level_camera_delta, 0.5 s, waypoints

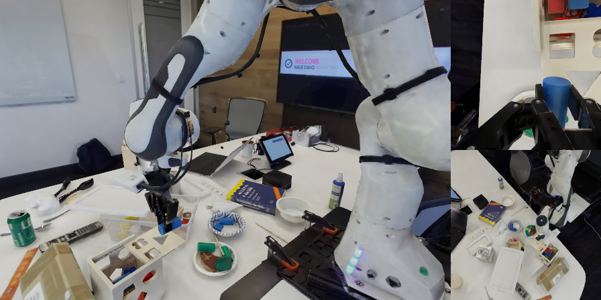R -157 429 571, 12 98 -13, -70 18 69, 29. Camera 635, 1 33 94, 100 -3 0

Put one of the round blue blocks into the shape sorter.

R413513425496491492471
